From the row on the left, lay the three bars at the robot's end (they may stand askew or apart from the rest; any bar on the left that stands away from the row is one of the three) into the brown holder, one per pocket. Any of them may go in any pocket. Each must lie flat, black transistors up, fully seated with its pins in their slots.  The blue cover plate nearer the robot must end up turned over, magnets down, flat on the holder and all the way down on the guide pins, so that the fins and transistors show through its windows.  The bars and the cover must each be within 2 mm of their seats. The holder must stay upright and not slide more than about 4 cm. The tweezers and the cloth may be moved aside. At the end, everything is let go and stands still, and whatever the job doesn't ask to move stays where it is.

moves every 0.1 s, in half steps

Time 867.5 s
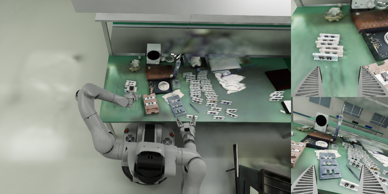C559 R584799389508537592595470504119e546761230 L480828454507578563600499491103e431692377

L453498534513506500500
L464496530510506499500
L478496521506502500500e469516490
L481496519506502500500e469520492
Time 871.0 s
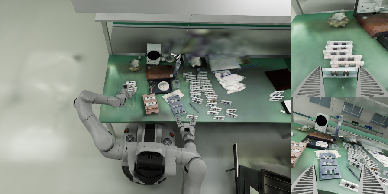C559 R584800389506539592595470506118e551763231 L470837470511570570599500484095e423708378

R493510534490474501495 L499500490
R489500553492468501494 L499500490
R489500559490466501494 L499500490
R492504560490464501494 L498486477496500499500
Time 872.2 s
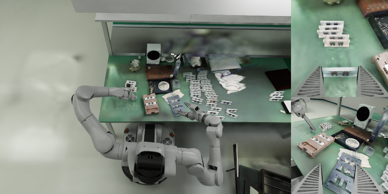C559 R579809413450559564571486569088e604790284 L475833450507589544599499486095e423693374

R500500559491464499494e599438601 L527492456464502506500
R512504557490466497494 L529494456464502506500
R510498552493470498494 L525498462470502506500
R510490552495474498494e544442593 L521504463474502505500e539520520
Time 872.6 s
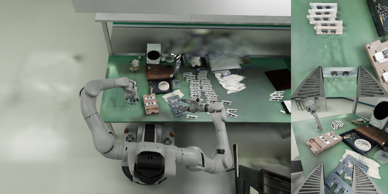C559 R576812422434563541549495587076e619779307 L480831440504598519599499485095e435691378

R505488545496478499494e537444580 L520506465476502504500e530526519
R519484542499484496494 L513512466478500504500
R510484535499486498494 L513514472482500502500
R505490532498486501494 L515512476484502502500
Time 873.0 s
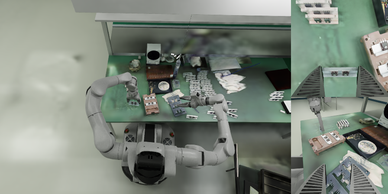C559 R577813427430565531539499592067e622772319 L482833435502600506599499486095e441695381

R503492527498488501494e516458545 L514512480486502503500
R512482528502492499494 L514512485488500502500
R512482523504496499494 L511512496494500500500e512526509
R504488511504498499494 L506512506e502524506
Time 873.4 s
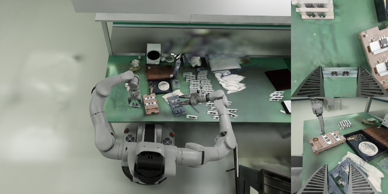C559 R578812431428565525533500594055e624765327 L485836433500600499599499486095e447700384

R501494502502498499494e520474495 L499512503
R500496500500498500494e521472495 L499506503
R513488508503500497494 L506504506
R507490508504500499494 L507504508
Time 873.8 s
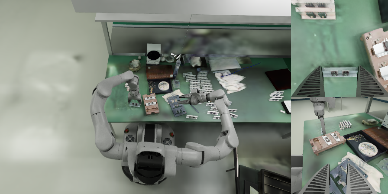C559 R578812431428565525533500594046e627762326 L484837434500600498599500486095e448702384

R500502500500500500494 L505502502500502500514
R499504498500500500494e511484494 L504500501500502500510
R499502498500500500494e511484494 L504498501499500498505
R506490504502500499494 L504498499
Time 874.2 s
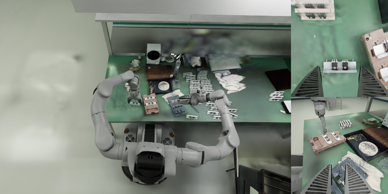C559 R578812431428565525533500595034e628761326 L484838435500600498599500486104e449703385

R499496503500500500494 L504498499
R498500501500500500494 L506498498
R497502499500500500494 L504500499
R499502498500500500494
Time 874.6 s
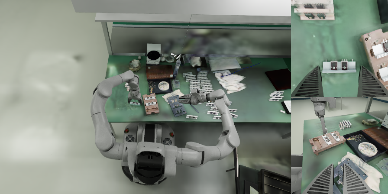C559 R578812431428565525533500595024e628760326 L485838435500600498599499486104e448703384

hold
hold
hold
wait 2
L500498500506500500500
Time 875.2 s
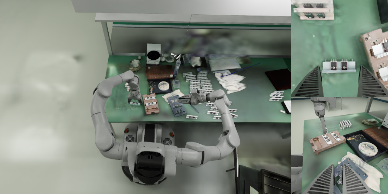C559 R578812431428565525533500595021e628760326 L485838434501600499599499485104e448702384

L500498500512500498500
L499494503514500497500
L498494505515500499500
Re512482498 L498496505520500497500
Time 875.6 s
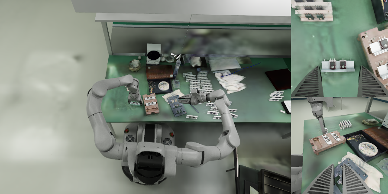C559 R577813430428565524532500595021e628760326 L486838434502600509599499484104e440699382

Re514478497 L498496505525498498500e433490479
R509490507 L499498503524498496500e438496480
L498502501524498496500
R499504498 L497500499514498497500
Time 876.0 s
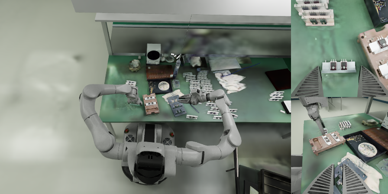C559 R578811431428565525532499595021e629758326 L485838434504597524599500484104e430698379

R499504498 L500496500
L496496506
L498498505
L498498505
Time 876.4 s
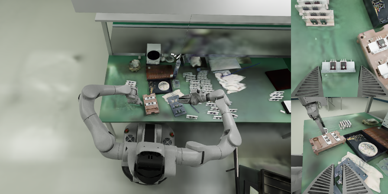C559 R578812431428565525533500595021e630758326 L486838434505597525599499485104e429698378

L497498503
hold
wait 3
L497502499
L492504496500498500500
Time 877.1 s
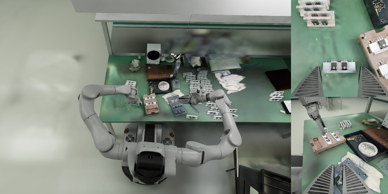C559 R578812431428565525533500595021e630758326 L485838434504597525599500485104e428698378

L495502498500498500495
L498500501500498500495
L500500500500500500494
L502500499500500500494
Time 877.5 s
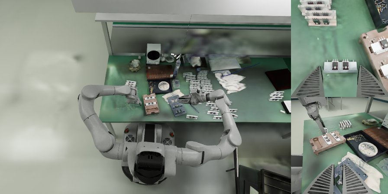C559 R578812431428565525533500595021e630758326 L484838434504597526599500486096e428698378

L502500499500500500494
L502500499499500498494
L501500497499500498494
L499500498500500500494
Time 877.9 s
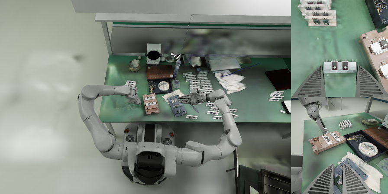C559 R578812431428565525533500595021e630757325 L484838434504597526599499486090e428698378

L500500500500500500495
L500500500500500500495
R502506499494510496500 L500470500500500500507
R502514499490518491500 L500440500
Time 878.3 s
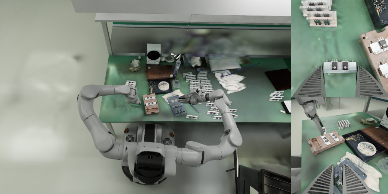C559 R577812432431567527537500593021e630757325 L484835434504597525599500486090e427696377

R504518494488516491500 L503438501
R504518494488518489500 L521444495506496498500
R504518499487522488500 L541446483508490497500e509460490
R504518494485520488500 L547450483508490497500e518460491
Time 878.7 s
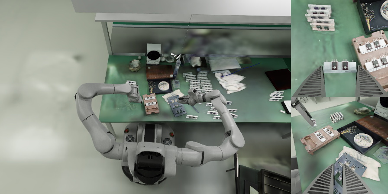C559 R578815431440574530549505587021e632754323 L489824432504596528600499490090e427690375

R504516494488518489500 L550470484512490498500
R502512499490516491500 L558490477514486497500
R502512499488516489500 L563502469511486496500
R501510502488518489500 L564508465509486497500e561500521
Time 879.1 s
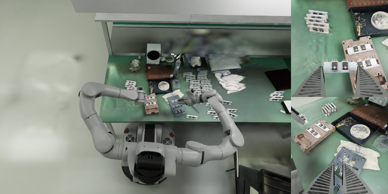C559 R578818431448580530558507581021e632754324 L498821429502593537600498498090e432689376

R501510502490518491500 L560508466509486497500e571498520
R499510498490516491500 L560504470510488499500
R500510500490516491500 L557504469510488499500
R498508501490518491500 L556508467509488497500
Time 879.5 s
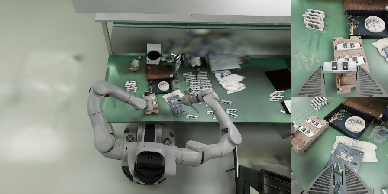C559 R579821431458586530569508572021e629755329 L510821424500589545600496508090e446689380

R497510499488518491500 L556510467509488497500
R496508499488516491500 L553510469508488497500e589510505
R496504501494510496500 L534508477504494499500e563500499
R496504499495508498500 L524506489504498499500
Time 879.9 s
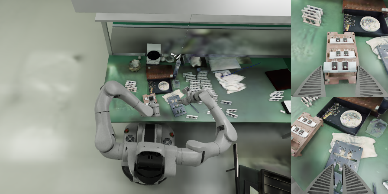C559 R578823431467590529577508564021e625757335 L520822418498587550599493515090e461692382

R501508497494510494500e505470521 L519508493504496499500
R502508499493512492500 L514512493502494499500
R519490517497514492500 L513514493
R515492514497512492500 L510516492502498499500
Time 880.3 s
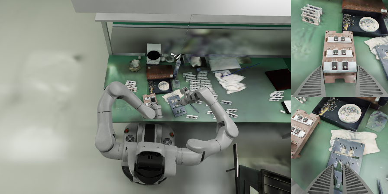C559 R577826430472592526581509557021e626752339 L523824418497586551598492518090e466694382

R512498509495512491500 L508516493e527508497
R512498509495512491500 L505510496e520502497
R511494513495514491500 L504502499
R507500508493514492500
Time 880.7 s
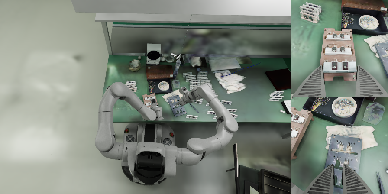C559 R578827429479595523586507550021e625747344 L524826416498586551598492517090e469695382

R507498513495514491500
R505502507492514490500
R504506505492514490500
R503500509498508494500
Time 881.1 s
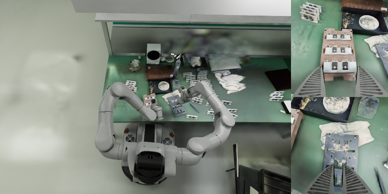C559 R579828430488597519591504540021e621744350 L524826416497586551598492518090e469695382

R502504506496510495500e495474517
R501508502491514493500e490466525
R504486522500510494500
R498486520
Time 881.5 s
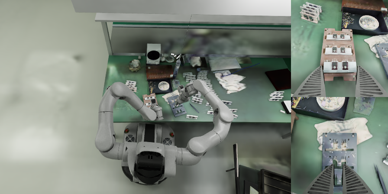C559 R579830430492598516594502534021e620740353 L524826417497586551598492518090e469695382

hold
hold
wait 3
L501504502
L499506503
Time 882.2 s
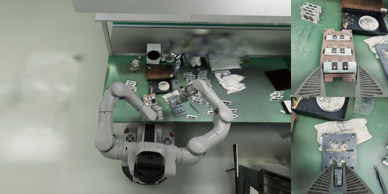C559 R579830431493598516594501534021e620740353 L524826417497586552598492518090e469695382

L498508501
L499510498
L499512496500500500500
L499512496
